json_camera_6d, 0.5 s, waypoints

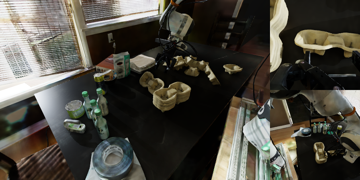R 166 -126 869, -39 90 22, -60 -42 68, 77. Camera 540, -4 -81 -58
{"arm": {"position": [0.166, -0.126, 0.869], "rotation": [-0.700, -0.133, -0.701, -0.600, -0.422, 0.679], "gripper": 0.077}}

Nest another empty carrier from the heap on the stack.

{"arm": {"position": [0.112, -0.112, 0.860], "rotation": [-0.841, 0.395, -0.370, -0.529, -0.453, 0.718], "gripper": 0.077}}
